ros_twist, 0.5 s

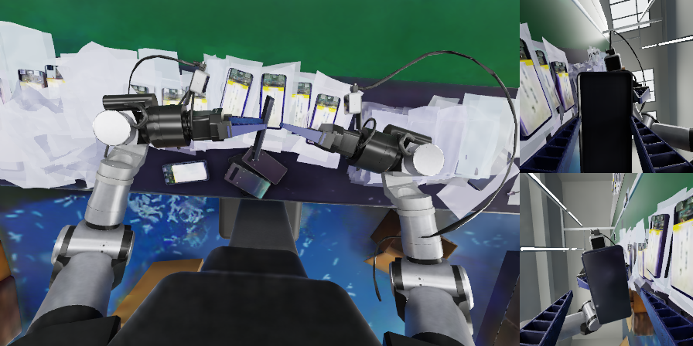R 300 -50 213, 30 95 -1, 0 -1 -100, 89. L 302 5 210, 15 -99 -9, -16 -11 98, 63. Camera 311 2 716, -23 -1 -97, 6 -100 -1

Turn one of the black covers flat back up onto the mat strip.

right_twist: {linear: {x: 0.000, y: 0.000, z: 0.000}, angular: {x: 0.00, y: 0.00, z: 0.00}}
right_gripper: {position: 0.090}
left_twist: {linear: {x: 0.044, y: -0.005, z: 0.012}, angular: {x: -0.21, y: 0.27, z: 0.26}}
left_gripper: {position: 0.051}
